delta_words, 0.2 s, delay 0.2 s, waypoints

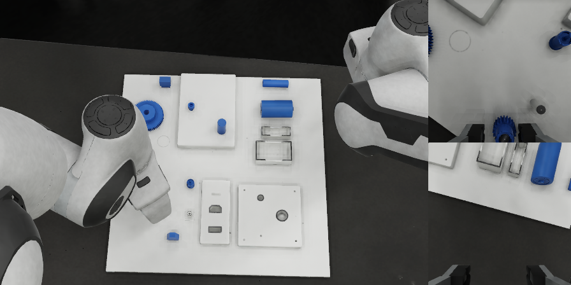R 263 924 440, 0 100 -1, -23 0 97, 49. L -141 987 337, -1 100 3, 55 3 -83, 29. Camera 1021, 0 92 38, 100 0 0

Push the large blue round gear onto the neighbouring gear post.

R left 1 tipaway 0 open 2 L right 10 up 30 away 60 tipnear 1 cw 12 open 8
